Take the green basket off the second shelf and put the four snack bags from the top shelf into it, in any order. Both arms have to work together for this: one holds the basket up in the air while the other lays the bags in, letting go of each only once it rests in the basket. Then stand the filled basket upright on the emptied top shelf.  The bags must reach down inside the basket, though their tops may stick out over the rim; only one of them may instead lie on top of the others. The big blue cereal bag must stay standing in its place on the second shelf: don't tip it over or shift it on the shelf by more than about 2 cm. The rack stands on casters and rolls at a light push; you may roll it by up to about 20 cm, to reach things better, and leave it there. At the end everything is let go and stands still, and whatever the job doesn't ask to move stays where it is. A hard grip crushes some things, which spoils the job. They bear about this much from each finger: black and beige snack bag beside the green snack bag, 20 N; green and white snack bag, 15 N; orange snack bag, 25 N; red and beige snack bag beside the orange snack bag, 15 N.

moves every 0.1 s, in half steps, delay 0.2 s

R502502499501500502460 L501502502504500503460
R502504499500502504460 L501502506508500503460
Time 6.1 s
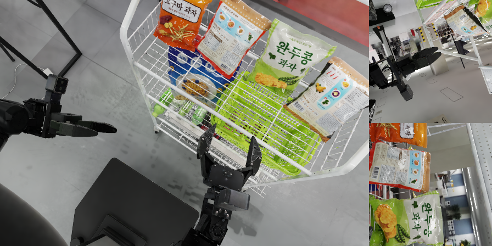C573 R533646294529506596594515470097e470617162 L454653286597488478481407468098e370623235

R505508497501504511460e531496481 L502506512516500505460
R507508496503504514475e542496476 L504510516523502508475e464494517
R502514495502502517491 L505508522531502511491e453492522
R503518494501506520500 L501512520534502514500
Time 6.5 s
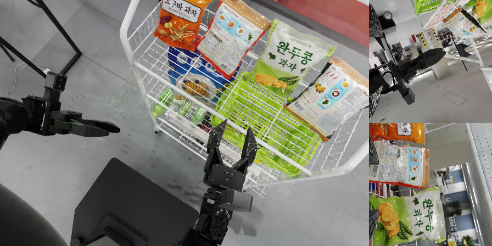C573 R534646293531506595593521469055e472616161 L455654289597494477485411458055e369623236

R508518494502506521500e527496486 L504512520534502514500
R510514493502506521500e540494481 L507512521534502514500e465490519
R506518495501504520500 L506510524536502513500e458488522
R503516496502506521500 L503512519534504514500
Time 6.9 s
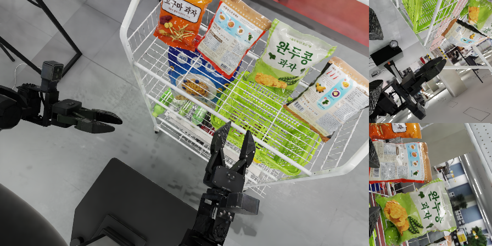C573 R536650292534509594587535465054e477616159 L456657294597510477493423436054e362621239

R506516495502506521500e527496491 L504514520534504514500
R510516493502506521500e540494486 L505510522534502514500
R506518495502504521500 L506512524534502514500e466486518
R505516497504506520500 L508510523535502511500e464484521
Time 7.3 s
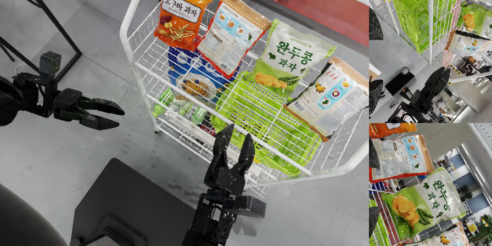C573 R538653291536514592577551462054e481615157 L457660300595526481499444417054e356619243

R509516495504508520500e529498494 L504512520534504514500
R511516494502508521500e537496489 L505514518534502514500
R504516495501504520500 L505510522536502513500
R505514497504504520500 L506512520534502514500
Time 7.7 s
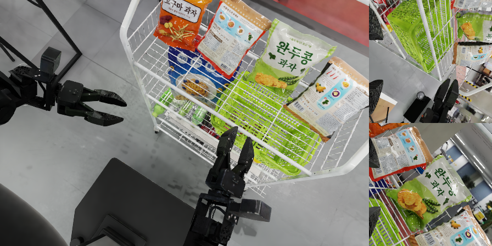C573 R540656290539517591568562460054e484615156 L458661305592537488502464407054e352617245

R509514495504506520500 L505512522534502514500
R512514493502508521500e520498496 L507512521533504512500
R512516493502508521500e526496493 L507512521533504512500
R507514496504504520500 L508510523536502513500
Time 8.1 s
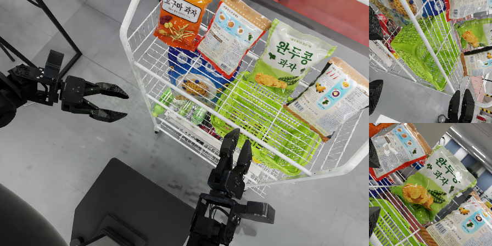C573 R541659288540521589555573458054e487614155 L459664311588548498503489401054e350616246

R506516495502506521500 L508510523536502513500
R511516494502506521500 L506512520533502512500
R511512494504506520500e512498498 L507512521533502512500
R512512493504506520500e516498496 L507510521534502514500
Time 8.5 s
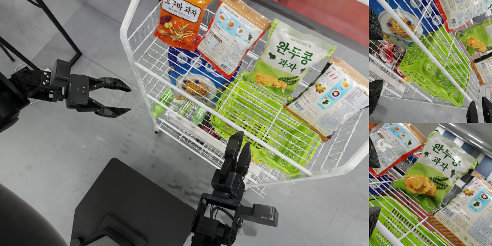C573 R543663287540526588539582458054e490614154 L460667317582555513502519402054e348615248

R511516494501506520500 L507510521534502514500
R509516495501506520500 L509508522536504513500
R511514494504506520500 L509510522535504511500
R512514493504508520500 L508510523533502512500
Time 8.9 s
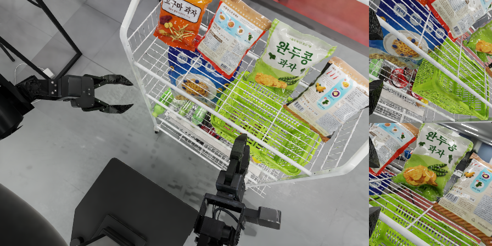C573 R544665286539529587526587459054e491614154 L461669322578558525499541409054e347615249

R512516493502508521500 L508512523534502514500
R511514494502508521500e517498498 L509510525534502514500
R512514493504506520500e519496497 L508512523534502514500
R509514495504504520500 L508512523534502514500
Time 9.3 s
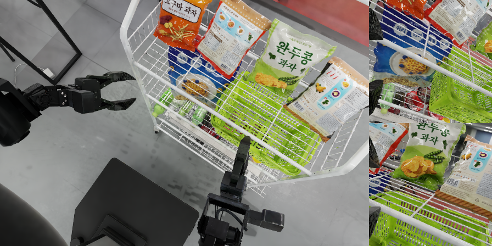C573 R546669285539534586508591460054e491614154 L462671328572556541492565424054e347615252

R512516493502506521500 L508512523533502512500
R514514493501508520500 L509510525535502511500
R509508495501504511500 L506508515520502508500
R505508497501504511500 L506508511515502508500
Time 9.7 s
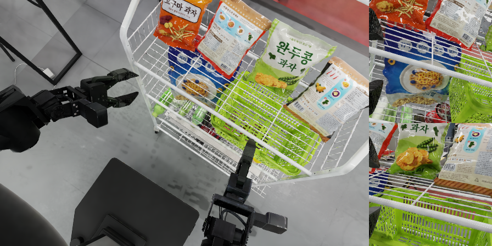C573 R548672284537538585493592462054e493614154 L463673333568551553486580441054e349616253

R508510498502504512500 L505504518523500508500
R510508497502504512500e513498500 L506506515522500507500
R507506496501504506500e514498497 L505504506511500503500
R504506498500502504500 L503504510511500503500
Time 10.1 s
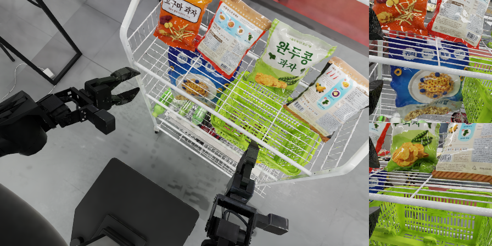C573 R549673283536539585485592464054e493614155 L464674336566547559482586452054e350618254

R500506500501502511500 L504504512514500506500
R505508497501502511500 L502506512515500508500
R508504498501502506500 L506502511514502504500
R507504496500502504500 L503502510511502503500
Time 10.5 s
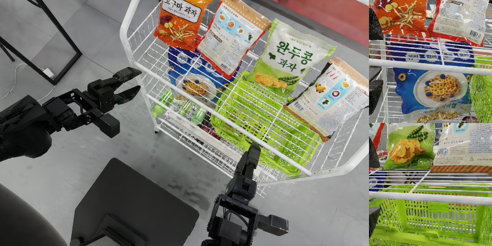C573 R549674283535541584479591464054e495614154 L464675338564544563478589460054e352619255

R504502498 L503502505505500502500
hold
hold
hold
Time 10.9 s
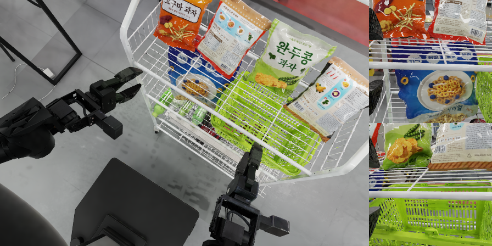C573 R550675283535541584477591465054e495614155 L465675339564542564477590464054e353619255

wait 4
R503504505 L502502504
R503506510 L505506506
R503514519 L513512511
R503520523 L517518516
R505524531 L523524522
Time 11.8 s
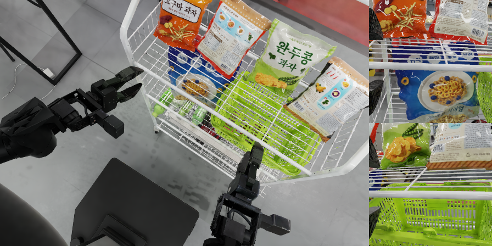C573 R551676284535542584477591464054e496615157 L466676340563542565477590464054e355620256

R506528537 L527528526
R506526537 L526524525
R503522532 L521520523
R503514523 L515514515
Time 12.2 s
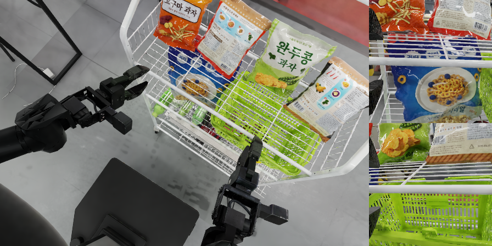C573 R553682291535542584477591464054e498619163 L471682346563542565477590464054e360623259

R499510516 L512510510
R500504509500500500460 L508504503500502500460
R497502504501500502460e511498499 L503502501500502500460
R496500502501500502460e510498497 L500500500500500500460
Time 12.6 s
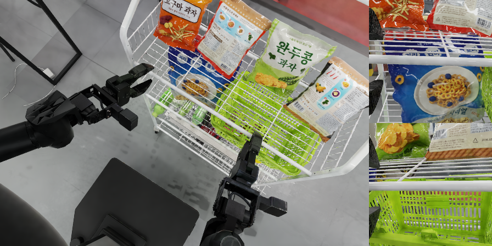C573 R553684294535542584477591465045e499621166 L473684347564542565477590465046e363624261

R496500502500500500474 L500500500500500500474
R497504499500500500486 L499502498500500500487
R497504499500500500486 L499502498499500498489
R497504499498500501486 L499502498499500498489
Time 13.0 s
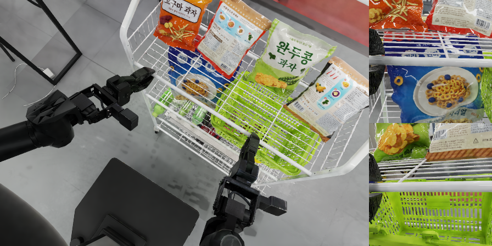C573 R553683294535541584477591465016e500620166 L473683347564541565477591465013e363624261

R497504499 L499502498498500501489
R493502499 L496502497
R491502500 L495502498
R484502499 L486502499
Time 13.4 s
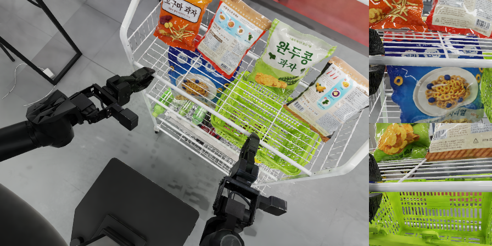C573 R553683294535541584477591465016e499620166 L473683347564542565477591465013e363624261

R476504501 L477502499
R463504503500498500490 L463502499
R454502504e494498492 L455502501500496500490
R446504506501496502490e493496490 L448502500
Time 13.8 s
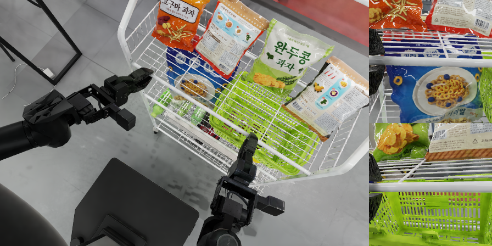C573 R551683294536541584477591465016e498620166 L470683347564542564477591464013e360623261

R444504505 L444502500
R444504505 L442504501
R447504503499496503490 L449504502501496502490
R462502502 L464502501
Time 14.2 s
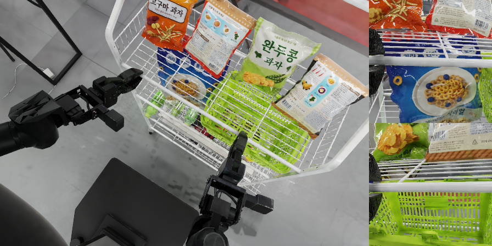C573 R542683295535541584478591465016e496620165 L460683347564541565478591464013e354620259

R469502501 L470502500
R470504500e503496494 L472502499
R471504501e506496495 L472502499
R474502502 L478502500
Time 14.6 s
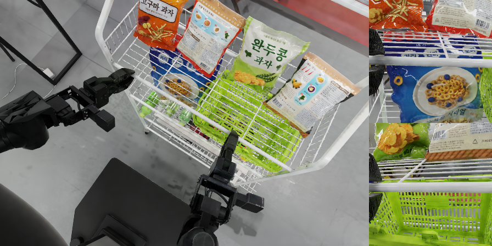C573 R537683296534541585478591465016e494620165 L454683346563541566478591464013e350618258

R478502500 L480502501
R479502500 L482502500
R478504500501498502490 L479502500
R482502500e508498498 L484502499
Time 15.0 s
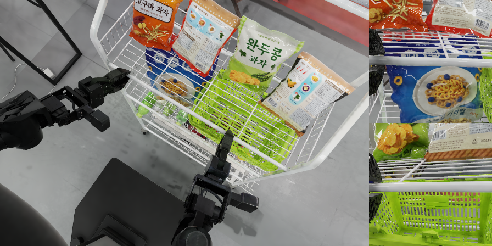C573 R534683296533541585478591464016e495620164 L451683346563541566478591464013e347616258

R485502501e512498496 L487502500
R487502500 L491502500500498500490
R489502501 L491502500
R491502500 L494502501
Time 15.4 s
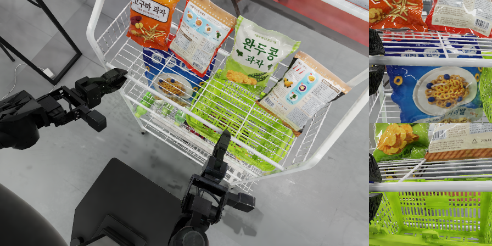C573 R532683296533541585478591465016e495620164 L449683346562541566478591464013e346615258

R493502499 L496502500
R493502499 L496502500
R493502499 L496502500
R493502499 L496502500
R493502499
R495502498
R496502500
R496502500
R496502500500498500538 L500502500498500501540
R497502499500498500538 L500502500498500501540
R502502499499500498532 L500500500500500500534
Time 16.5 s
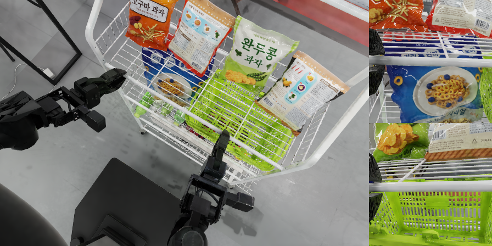C573 R530683296532541585478591465019e495620164 L448684346562542567478590464017e346615258

R512496501499502498515 L505494502502500499516
R510496502500502500505 L504496500502500499505
R508494503 L504496500
R504494503 L504496500
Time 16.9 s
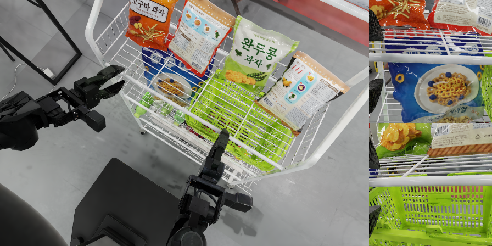C573 R530684296532542585477590464052e495620164 L448684346561542567478590463051e346615257

hold
hold
R499500498 L499498498
R498498496 L496498497
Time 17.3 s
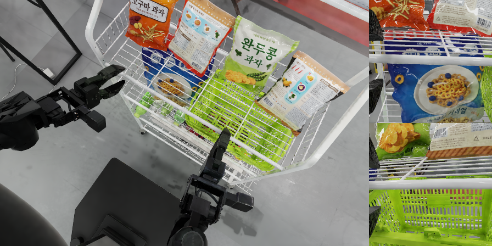C573 R530684296532542585477590464052e495619163 L448684346561542567478591464051e346615257

R493492483 L486492487
R489488470 L477488478
R486488456 L471476470496500502540
R486486451 L466466466494500505540
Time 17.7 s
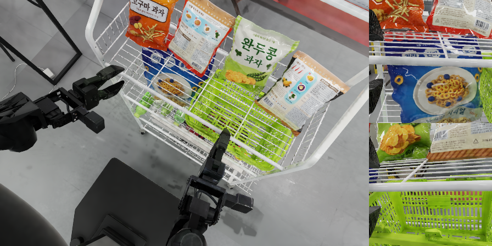C573 R529682294532542585477591464052e495618161 L447682344562541567478591464051e344613256

R489496458496498502500 L479448473489500508538
R492506468495496503500 L491436478481500512520
R497506481 L498448492489500506508
R500512491495498503500 L507450501488500507500
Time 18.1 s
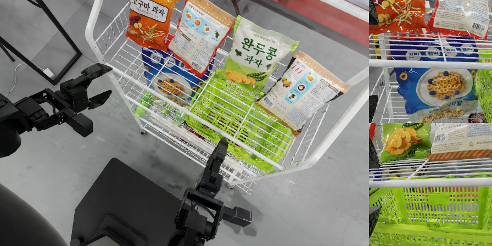C573 R527681286531543585477590463052e494614155 L443673338559552563473585455096e338608254

R503518496496498505500 L511448503480500513500
R504518500496498505500 L523426513484502508500
R508522498495498503500 L527434526485498510500
R506522499495498503500 L533440537483496511500
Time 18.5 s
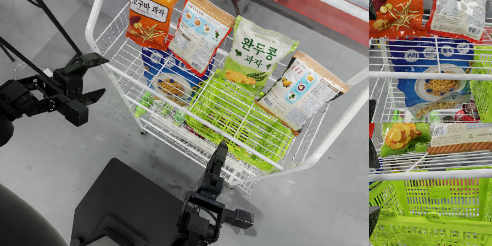C573 R528684285528547584474588460052e496614155 L444662338553565554466575443098e339609260

R508520498495498503500 L537442537488498504500
R506520499496498505500 L539456548490496503500
R508522498496498505500 L541470556489494506500
R506522499495498503500 L546466562491494505500
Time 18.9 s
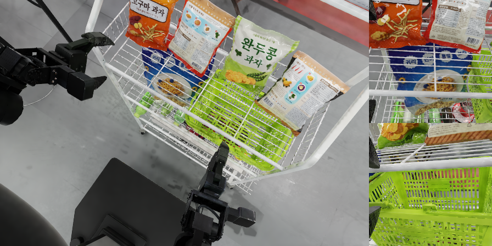C573 R529688285526550583472586457052e498614156 L450655345547575547463565434098e349615272

R506520499495498503500 L546470562491494505500
R506520499496498505500 L546472566491492505500
R508520498495498503500 L545474569491492505500
R505514497 L531480547496496502500
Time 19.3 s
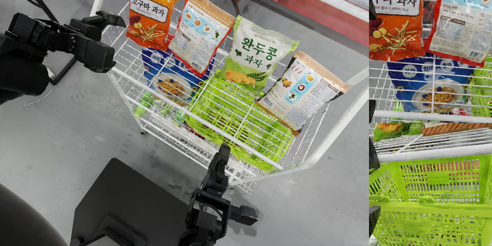C573 R530691285524553581470584454052e500615157 L459651357541581543463558427098e363619285

R504514498496498502500 L531480547495494503500
R504518498496496505500 L536486551489494506500
R506520499494496505500 L546474566491492505500
R508514498 L530482545495496503500
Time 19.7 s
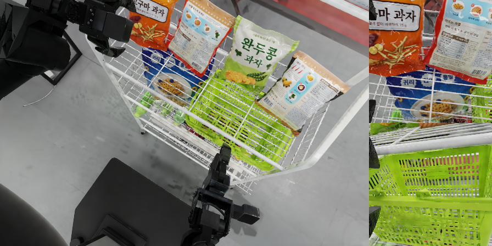C573 R530694285521556580470582451052e501616158 L464648365537584540464553423098e374618294

R506514499496500502500 L528480544493496504500
R505518497495498503500 L530484552488496507500
R504520498495498503500 L537474562489496506500
R504514500 L526480545492498502500
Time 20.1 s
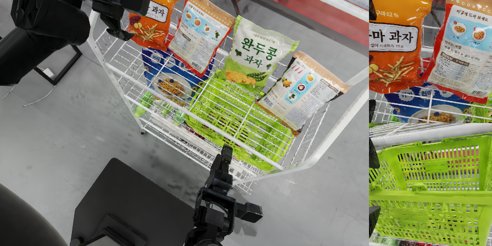C573 R531697285519559579468580449052e503616160 L470646375532588535465545418098e386614304

R502514499497498504500 L521484536492498502500e529462541
R501512497 L516488535491498505500e524458542
R505512497 L514482535496498505500
R504510498498500501500 L512486527495500503500
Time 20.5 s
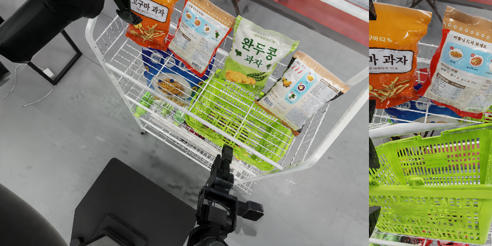C573 R532699285517560578467578447052e504616161 L475643383529591529465539415098e395608312

R502508499 L512492519494500501500
R499506498 L507492517
R499506498498498501500 L507494512496500502500e505478518
R499506498 L506496511e503474519
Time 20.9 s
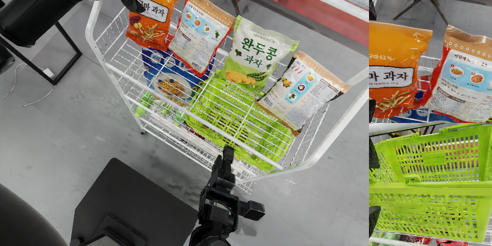C573 R533701285517561578467578446052e505617162 L477641388528592526465535413098e399602317

R501506497 L502492517498500501500
R501506497496500502500 L501494515496500502500
R499506498 L502496512
L505496504
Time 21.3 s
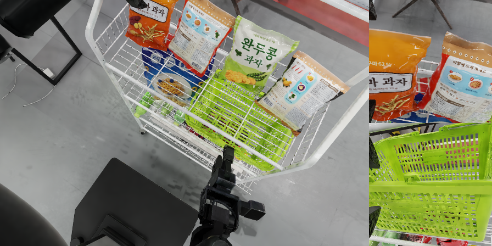C573 R533702285517562577466577445052e505617162 L477640390527593524464533413098e400599319

hold
hold
hold
hold
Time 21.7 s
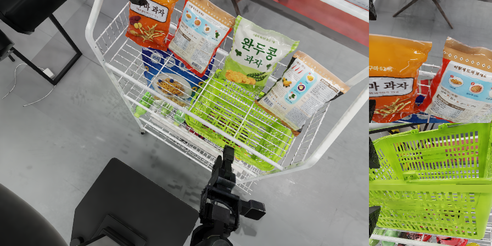C573 R532702285516562577466576445052e505617163 L478640391527593524464533413098e401598320

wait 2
R502504504
R504508507
R507516517
R509522525
R511528533
R515532537
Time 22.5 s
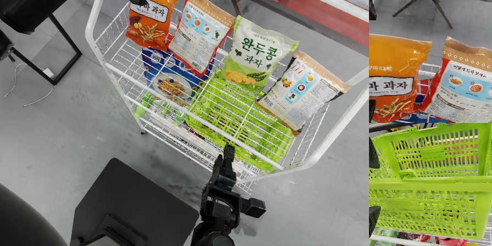C573 R534705288516562576467576445052e506619166 L478640391527593524464533413098e401598320

R512534536499500503500
R511534533496500502500
R502532521489500506500
R494530510483498511500
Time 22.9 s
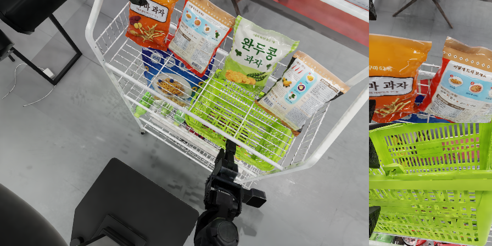C573 R537711294516563576466576444052e508622174 L478640391527593524464533413098e401598320

R489524497478500514500
R485520488474500516500
R478512489477500517500
R480508488479500516500
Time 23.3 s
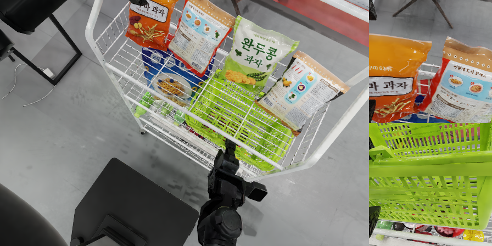C573 R535718293509576564459562433053e509623179 L478640391527593524464533413098e401598320

R482508487481500512500
R489504492489500506500
R489502492492500506500
R485504490490500507500
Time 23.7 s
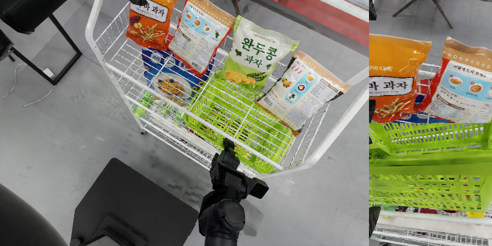C573 R533719291503584554455550426053e510624181 L478640391527593524464533413098e401598320

R487504489489500508500
R489504492490500507500
R490502494493500504500
R487502493493500504500
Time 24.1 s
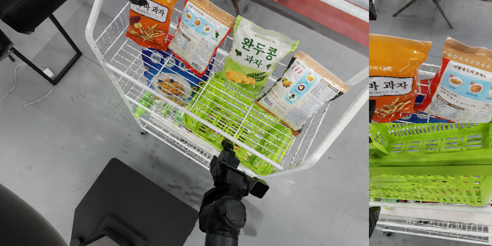C573 R531720288499588547453541422053e510624182 L478640391527593524464533413098e401598320

R489502497496498505460
R493502499499500503460
R496502497498500501460
R495504494498500501474
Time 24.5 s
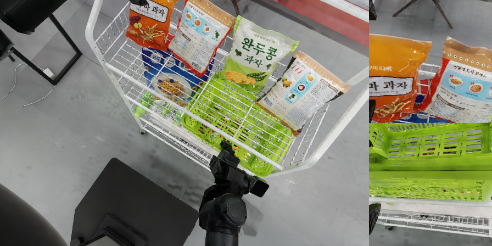C573 R530720288497589546452539421021e510624183 L478640391527593524464533413098e401598320

R494504497498500501486
R496500502500500500495
R499500503500500500495
R499500503500500500495
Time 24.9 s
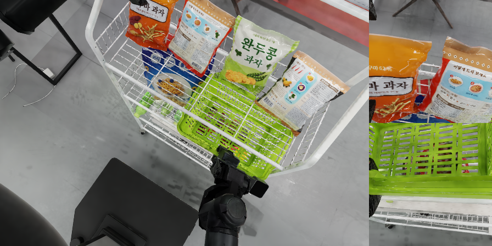C573 R530720287497589545452538421007e510624183 L478640391527593524464533413098e401598320

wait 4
R498496501 L503506505
R499494503 L505512509498500501500
R495486503497500504495 L504524512494500501500
R491480505496500505495 L505530513492500502500
R485472501494502505495 L502538508488500504494
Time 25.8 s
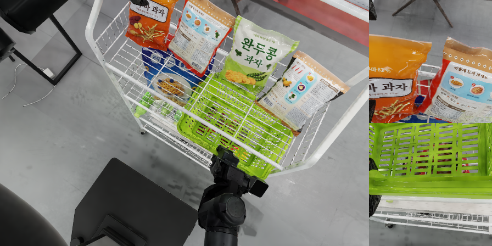C573 R529720287496590543451536420007e510624183 L479643392526594522463531412098e403597320

R479468495492502506495 L500540500485500506494e520476512
R466472479492500506495 L491534482484500508489e511478512
R456478464492498506495 L482522474483500511489
R454486447494496505495 L480514466482500509489
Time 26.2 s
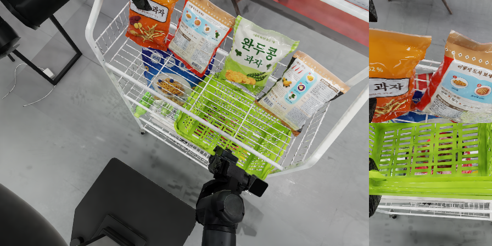C573 R523715283492593536449527418007e509624180 L478651390522597511462518409090e407593322

R459490443 L480508463481498508489
R474494455 L485506472487498505489
R474496455498498501495 L484504474487500505489
R470494448498496501495 L480502466483500507489e489484513
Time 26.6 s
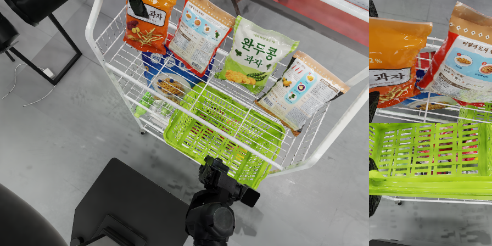C573 R515714274489594533450523417007e506622173 L475653384517598501462507408078e407592323

R473496453 L483502473488500507489e485482515
R469496451500496500495e477482456 L481500476490500507489
R469494446e477478451 L480500466486500507489
R470496452500498500495 L482502471488500507489
